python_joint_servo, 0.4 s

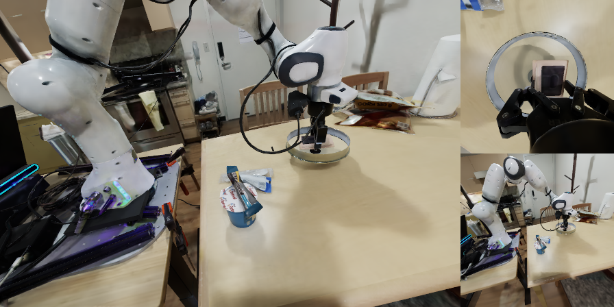R joints 8 41 -8 -102 19 144 10, 663 19 56, 4 10 -99, 37 92 10, 76. Camera 313 -495 417, 5 84 -54, 97 -17 -17
arm.servo_j([0.143, 0.714, -0.144, -1.778, 0.325, 2.507, 0.170])
arm.gripper.move(0.076)

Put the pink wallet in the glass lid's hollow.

arm.servo_j([0.144, 0.707, -0.144, -1.784, 0.325, 2.507, 0.170])
arm.gripper.move(0.089)
